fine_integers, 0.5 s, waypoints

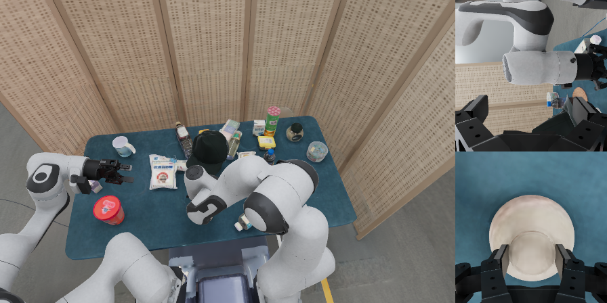R 319 93 71, 0 0 -100, -86 -50 0, 46. L 316 331 383, -1 -98 -20, 0 20 -98, 85. Camera -159 -26 1237, 57 0 -82, 1 -100 1
31856,9321,7148,27208,-15648,-30,4600,31561,33109,38335,-59,-24357,19785,8492

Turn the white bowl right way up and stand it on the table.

31735,9432,14335,27352,-16045,-499,606,31564,33107,38319,-49,-24372,19744,8491
